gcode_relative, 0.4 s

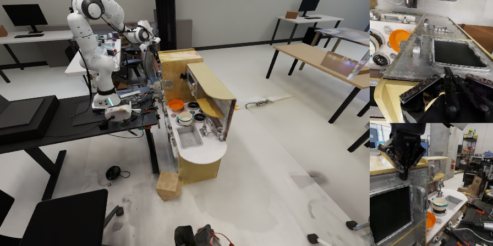R 444 263 418, 25 1 -97, -14 99 -2, 0. Camera 339 -1246 999, 17 72 -67, 97 -23 0

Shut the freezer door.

G91 G1 X0.2 Y-0.4 Z-0.2
